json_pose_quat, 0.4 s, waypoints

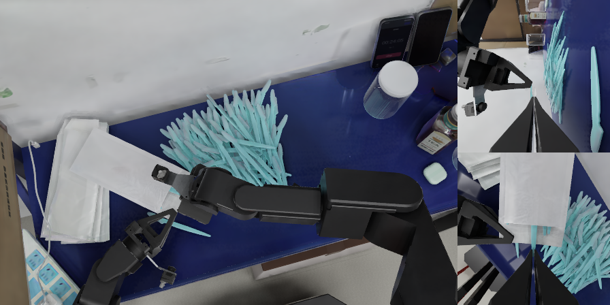R 457 86 105, 19 27 -95, 80 -59 -1, 3. L 435 137 88, 49 -87 0, 0 0 -100, 1. Camera 219 74 1221, 27 -7 -96, -25 -97 0
{"right": {"position": [0.457, 0.086, 0.105], "rotation": [0.079, -0.881, -0.444, -0.146], "gripper": 0.003}, "left": {"position": [0.435, 0.137, 0.088], "rotation": [0.179, -0.182, 0.684, -0.684], "gripper": 0.001}}

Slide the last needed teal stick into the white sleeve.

{"right": {"position": [0.478, 0.115, 0.106], "rotation": [0.078, -0.880, -0.444, -0.147], "gripper": 0.000}, "left": {"rotation": [0.180, -0.181, 0.683, -0.684], "gripper": 0.000}}
